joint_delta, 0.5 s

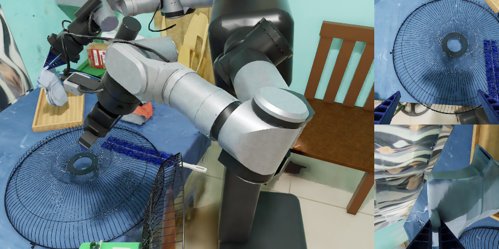R joints -73 -43 52 -69 -52 41 29, 671 -101 217, 76 24 -61, -58 -18 -80, 10. L joints 36 91 59 -137 93 67 64, 337 312 300, 53 -17 -83, -28 -96 2, 103. Camera 59 861 835, 8 -75 -66, -99 -11 0

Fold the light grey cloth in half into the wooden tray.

R478553504639442431400490
